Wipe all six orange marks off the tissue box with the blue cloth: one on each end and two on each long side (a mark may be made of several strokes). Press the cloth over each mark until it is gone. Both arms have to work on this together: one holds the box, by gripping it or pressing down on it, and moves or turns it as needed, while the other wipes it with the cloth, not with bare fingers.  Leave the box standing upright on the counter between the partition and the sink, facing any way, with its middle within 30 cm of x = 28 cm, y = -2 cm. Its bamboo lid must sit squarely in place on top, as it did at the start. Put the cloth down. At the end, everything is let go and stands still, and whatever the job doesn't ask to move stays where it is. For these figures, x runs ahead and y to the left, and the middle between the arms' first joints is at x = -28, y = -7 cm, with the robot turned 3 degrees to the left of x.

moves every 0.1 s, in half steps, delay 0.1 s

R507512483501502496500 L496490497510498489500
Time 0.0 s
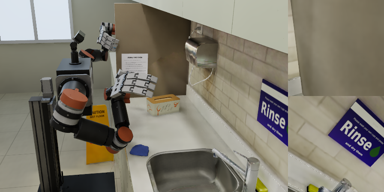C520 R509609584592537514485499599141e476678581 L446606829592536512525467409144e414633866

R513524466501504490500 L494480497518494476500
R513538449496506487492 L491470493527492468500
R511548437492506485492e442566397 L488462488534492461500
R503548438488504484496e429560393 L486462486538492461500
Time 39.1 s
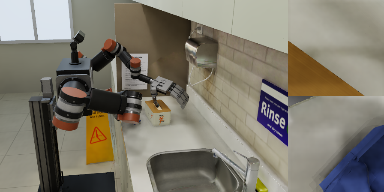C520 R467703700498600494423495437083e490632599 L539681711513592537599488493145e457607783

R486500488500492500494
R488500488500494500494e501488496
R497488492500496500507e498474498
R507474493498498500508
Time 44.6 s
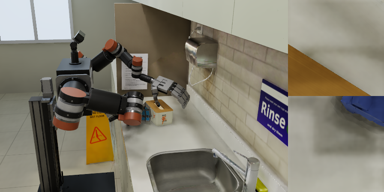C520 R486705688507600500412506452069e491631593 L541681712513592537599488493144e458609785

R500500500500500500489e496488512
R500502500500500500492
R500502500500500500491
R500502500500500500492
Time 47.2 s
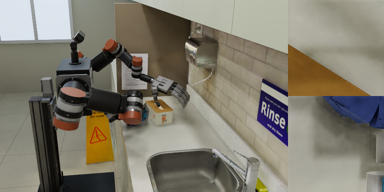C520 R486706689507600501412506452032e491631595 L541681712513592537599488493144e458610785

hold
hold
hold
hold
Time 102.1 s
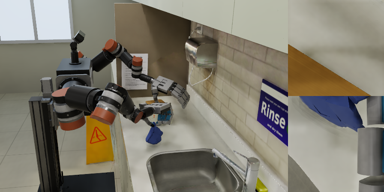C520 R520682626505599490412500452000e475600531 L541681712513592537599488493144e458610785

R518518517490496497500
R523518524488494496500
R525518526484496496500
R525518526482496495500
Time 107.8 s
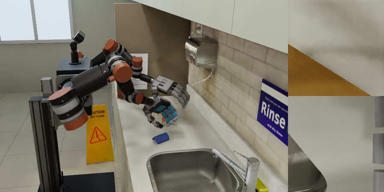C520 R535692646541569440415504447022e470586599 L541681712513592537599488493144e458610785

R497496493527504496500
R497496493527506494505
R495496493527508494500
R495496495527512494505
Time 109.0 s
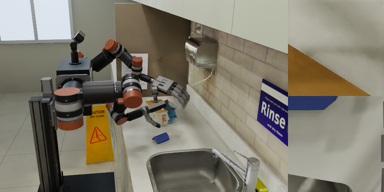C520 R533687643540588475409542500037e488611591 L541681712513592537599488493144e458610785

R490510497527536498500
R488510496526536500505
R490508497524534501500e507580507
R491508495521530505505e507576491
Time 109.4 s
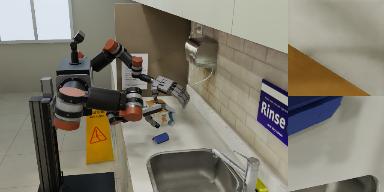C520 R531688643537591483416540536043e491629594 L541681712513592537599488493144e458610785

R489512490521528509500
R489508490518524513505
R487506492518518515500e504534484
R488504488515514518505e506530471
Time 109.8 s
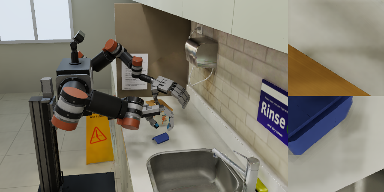C520 R529690640526596491421527556048e492639593 L541681712513592537599488493144e458610785

R488508484515512522500
R490504486513508520500
R492504489512506518500
R493502491510504514500
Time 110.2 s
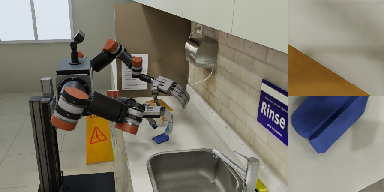C520 R526691638512599499422510562051e493642588 L541681712513592537599488493144e458610785

R495502491506502511500
R497502495503502507500
hold
hold
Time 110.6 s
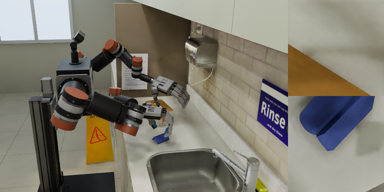C520 R525691636506600503423502564051e494642584 L541681712513592537599488493144e458610785

hold
hold
R498508500496500499518
R494518501492500501518
R490522499494500501525
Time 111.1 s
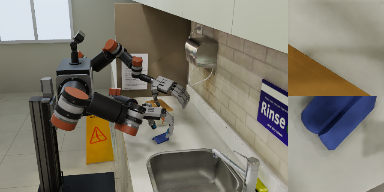C520 R525693636505600500423504564067e493643585 L541681712513592537599488493144e458610785

R489524494500500500519
R491524495500500500508
R493520495
R494516497
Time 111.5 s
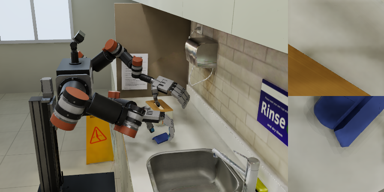C520 R523698635505600499423505564085e493646586 L541681712513592537599488493144e458610785

R496518497
R496518497
R496516497
R498512498
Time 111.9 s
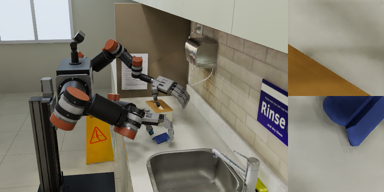C520 R522701635505600499423505564085e492648587 L541681712513592537599488493144e458610785

R498510498
R498510500
R498510500
R500510500
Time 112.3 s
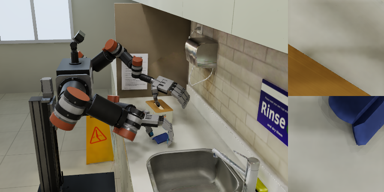C520 R522703635505600499423505564085e492650587 L541681712513592537599488493144e458610785

R500508500
R500508500
R502504502500500500489
R501502504500500500489
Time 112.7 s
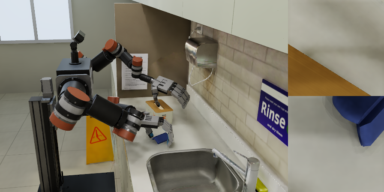C520 R522705635505600499423505564078e492651587 L541681712513592537599488493144e458610785

R501500504
R501500504500500500489
R501500504500500500488
R501500504
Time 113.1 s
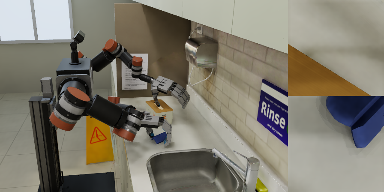C520 R522705636505600499423505564058e492651587 L541681712513592537599488493144e458610785

R501500504500500500490
R501502504500500500489
R501502504
R501500504
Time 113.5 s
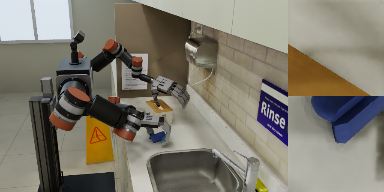C520 R523705637505600499423505564047e491651588 L541681712513592537599488493144e458610785

R502500502
R502502502500500500490
R501504504500500500490
R501504504
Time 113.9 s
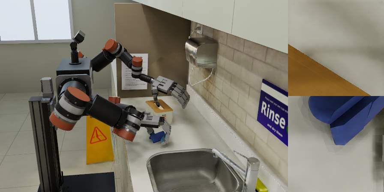C520 R523705637505600499423505564035e491652588 L541681712513592537599488493144e458610785

hold
R502502502
hold
hold
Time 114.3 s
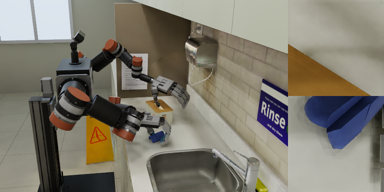C520 R523706638505600499423505564036e491652588 L541681712513592537599488493144e458610785

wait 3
R500498500500500500507
R500496500500500500507
R500494500500500500505
R500490500
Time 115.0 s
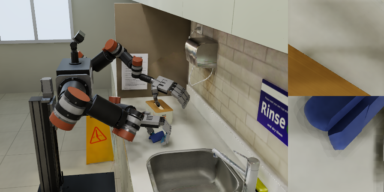C520 R523705638505600499423505564042e491651588 L541681712513592537599488493144e458610785

R500488500
R500488500
R500492500500500500488
R500496500500500500488
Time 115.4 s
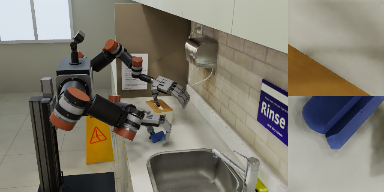C520 R523703638505600499423505564033e492650588 L541681712513592537599488493144e458610785

R500498500500500500490
R500500500500500500492
R500502498500500500489
R500502498500500500493
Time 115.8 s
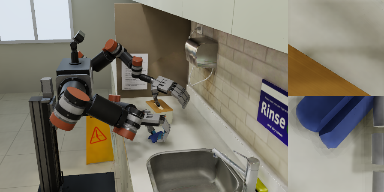C520 R523703638505600499423505564016e492650588 L541681712513592537599488493144e458610785

R500502500500500500485
R500502500500500500488
hold
hold
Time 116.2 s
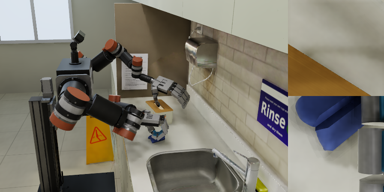C520 R523703638505600499423505564000e492650588 L541681712513592537599488493144e458610785

hold
hold
hold
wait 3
R498492500500500500517
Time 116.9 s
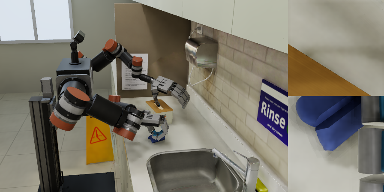C520 R523703638505600499423505564000e492650588 L541681712513592537599488493144e458610785

R496482499500500500517
R494478501500500500539
R490476503500500500530
R485486504500500500540
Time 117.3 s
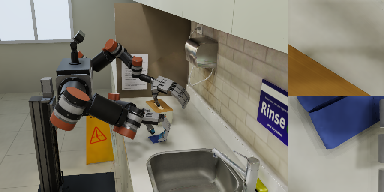C520 R522700637505600499423505564036e492648589 L541681712513592537599488493144e458610785

R483496504502500500530
R486508502500500500533e496518501
R490514499500500500522e496522499
R492512499502500500510
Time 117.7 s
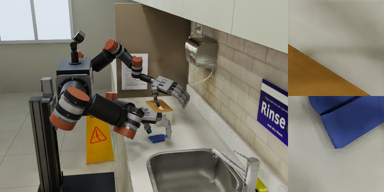C520 R519700638505600500423504564090e491650590 L541681712513592537599488493144e458610785

R496510499500500500505
R498512500
R498514498
R500512498
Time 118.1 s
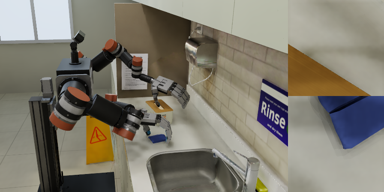C520 R518703638505600500423504564093e491652590 L541681712513592537599488493144e458610785

R500506500
R500506500
R500508500
R500508500
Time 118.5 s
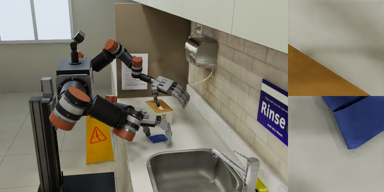C520 R518704638505600500423504564093e491653590 L541681712513592537599488493144e458610785

R500506500
R500504500500500500484
R500502502500500500484
R501500504500500500486
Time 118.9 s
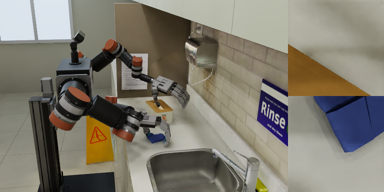C520 R518705638505600500423504564075e490654590 L541681712513592537599488493144e458610785

R501500504500500500489
R501500504500500500485
R501500504500500500489
R501502504
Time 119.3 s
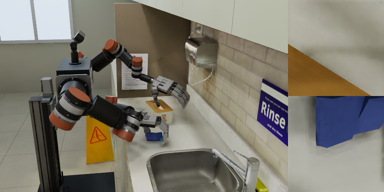C520 R519705639506600500423504564050e490654591 L541681712513592537599488493144e458610785

hold
R500502502500500500489
R499502504500500500489
R501502504
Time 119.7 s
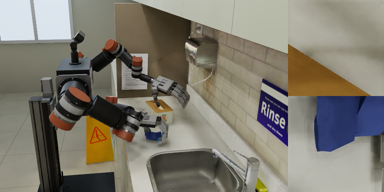C520 R519706639506600500424505564042e490654591 L541681712513592537599488493144e458610785

hold
R500502502500500500490
R499504504500500500491
R499504504
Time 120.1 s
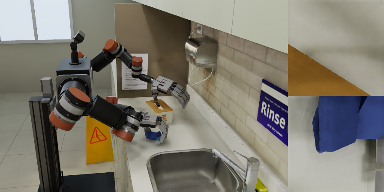C520 R519706640506600500424505564031e490655591 L541681712513592537599488493144e458610785

hold
R500502500
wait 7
R502500500500500500507
R504500499500500500507
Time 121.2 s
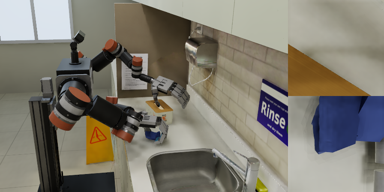C520 R519707640506600500423504564036e490655592 L541681712513592537599488493144e458610785

R498498500500498500511
R490496501500498500510
R488494500
R492496501
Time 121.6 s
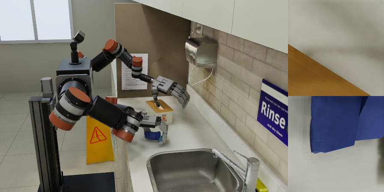C520 R518706640506600500423504564046e490655591 L541681712513592537599488493144e458610785

R494498501500498500513
R490498501500498500513
R490498501500498500506
R492498501
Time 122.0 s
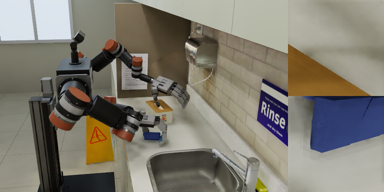C520 R516706640505600500422504563057e490654592 L541681712513592537599488493144e458610785

R492498501
R494498501
R494500501500498500512
R494500499500498500512
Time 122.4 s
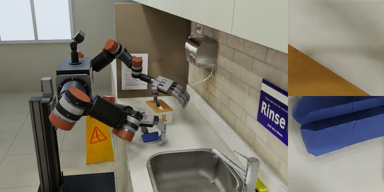C520 R515705640506600500422504562063e489654593 L541681712513592537599488493144e458610785

R494500499500498500506
R496500501
R496500499
R494500499500498500500
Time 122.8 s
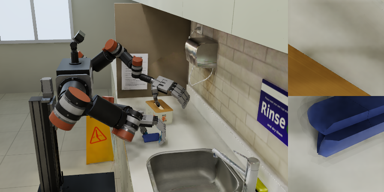C520 R514705640506600500421504561067e489655593 L541681712513592537599488493144e458610785

R494500501
R496498499
R496498499
R496500499500498500500
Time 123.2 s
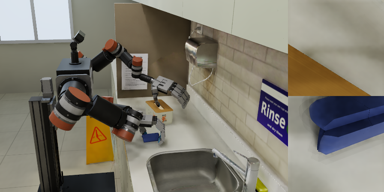C520 R513705640505600500421504561068e489655593 L541681712513592537599488493144e458610785

R496500501500498500506
R496500501500500500506
R496500501
hold
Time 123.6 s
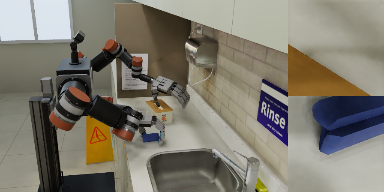C520 R512705640505600500420504560072e489655593 L541681712513592537599488493144e458610785

hold
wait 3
R508498501
R516496504
R518484503
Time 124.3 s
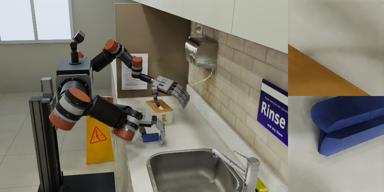C520 R513705641505600500420504560072e490653593 L541681712513592537599488493144e458610785

R518474503
R516462504
R516452504
R514454504
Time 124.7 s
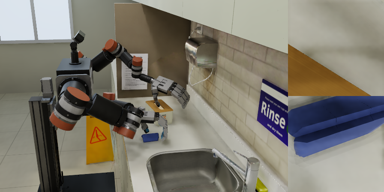C520 R517697641505600500420504560072e491649592 L541681712513592537599488493144e458610785

R510460503
R514480504497498493500
R521496505496496489500e500504498
R529502508492492483496e498510498
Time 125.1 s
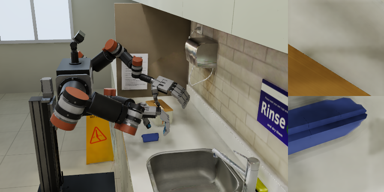C520 R519692642508600499420508559073e492645592 L541681712513592537599488493144e458610785

R535504509491490476500
R531504507494488475500
R526504504496486475500
R520502503499482478500
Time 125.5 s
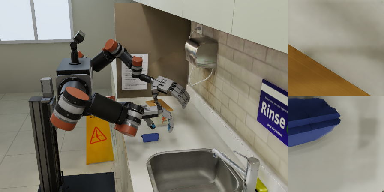C520 R527693644528596496418527550069e492646590 L541681712513592537599488493144e458610785

R514502502501476482500
R506500499500472484500
R503498496500468484500
R501498496499464490500
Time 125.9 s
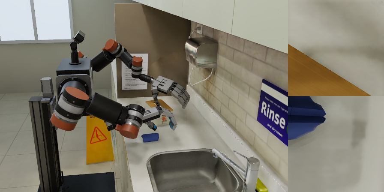C520 R528693645541591505413537532069e493644583 L541681712513592537599488493144e458610785

R499498494497462493500
R499496490494460497495
R499496490492460503495
R501496490489462508500
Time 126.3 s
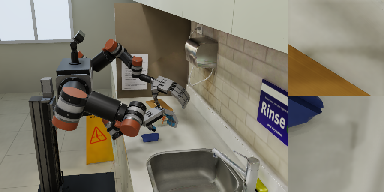C520 R527693645538591515408538502063e494634571 L541681712513592537599488493144e458610785

R502496488486466512500
R502494486484472516500
R502492486481478517500
R501492482478486523500
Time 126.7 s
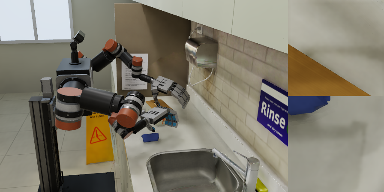C520 R526693643522597511406524476063e491616561 L541681712513592537599488493144e458610785

R499494482476494527500
R493492481478502529500
R487492478477508531500
R486490482480512527495
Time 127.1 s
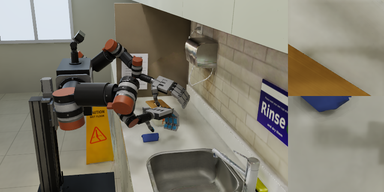C520 R524693638498600493403496475064e485599560 L541681712513592537599488493144e458610785

R486492484480514525495
R488494488485512520500
R491494491490510515500
R495510495495504507500
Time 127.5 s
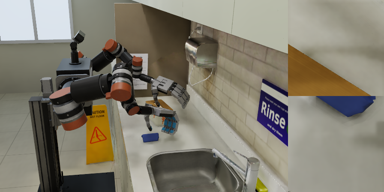C520 R521692635480596482404477486058e480589565 L541681712513592537599488493144e458610785

R498524500
R496520497
R498506500
hold
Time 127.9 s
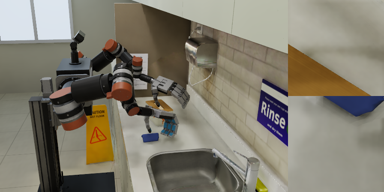C520 R521695634480596482404477486058e480590567 L541681712513592537599488493144e458610785

hold
R496508501500502500496
R493514505500504500500
R493514505500504502500
R493514503500504502500
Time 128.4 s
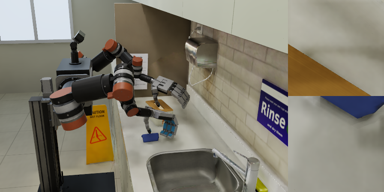C520 R520697635479596482403477488054e481591569 L541681712513592537599488493144e458610785

R495514503500504500500
R495512503
R495512503498504500500
R496510501498502500494
